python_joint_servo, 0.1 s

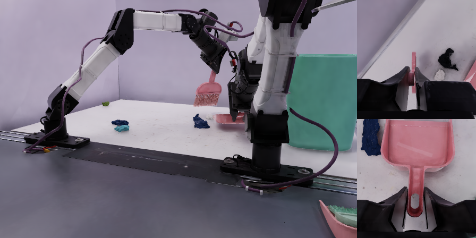R joints 21 69 24 7 -2 -1, 292 -185 64, 74 32 -60, 39 -92 -1, 25. L joints -37 136 135 -34 -8 21, 529 -44 197, 74 -37 -57, -63 -69 -37, 8. Camera -676 -364 280, 90 37 -23, 38 -93 0
right.servo_j([0.363, 1.200, 0.427, 0.129, -0.030, -0.017])
right.gripper.move(0.025)
left.servo_j([-0.638, 2.370, 2.360, -0.598, -0.145, 0.364])
left.gripper.move(0.008)

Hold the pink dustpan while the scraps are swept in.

right.servo_j([0.363, 1.229, 0.408, 0.189, -0.031, -0.017])
right.gripper.move(0.000)
left.gripper.move(0.000)
